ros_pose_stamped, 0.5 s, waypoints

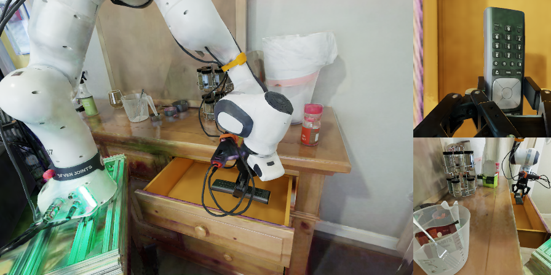R 444 -123 -99, -12 34 -93, 67 72 18, 49. Camera 214 -590 360, 25 86 -45, 94 -33 -10
pose: {position: {x: 0.4437, y: -0.1225, z: -0.0990}, orientation: {x: -0.348, y: -0.919, z: -0.142, w: 0.119}}
gripper: {position: 0.0487}

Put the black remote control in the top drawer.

pose: {position: {x: 0.4535, y: -0.1291, z: -0.1892}, orientation: {x: -0.346, y: -0.921, z: -0.137, w: 0.114}}
gripper: {position: 0.0083}
